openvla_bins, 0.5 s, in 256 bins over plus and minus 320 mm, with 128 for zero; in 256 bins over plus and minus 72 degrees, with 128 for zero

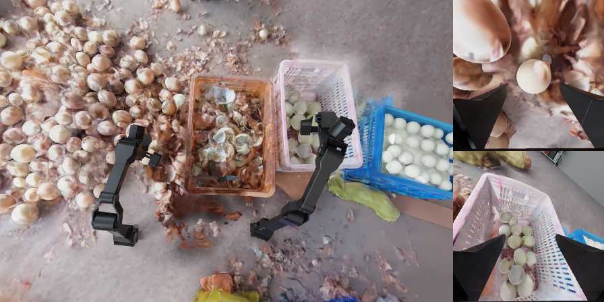R 401 -133 924, 24 -62 75, 96 3 -28, 85. L -387 18 1052, -12 10 99, 91 41 7, 86. Camera 1181, 14 -20 -97

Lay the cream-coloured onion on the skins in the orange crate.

128 128 128 128 128 128 255 128 130 134 128 128 128 255
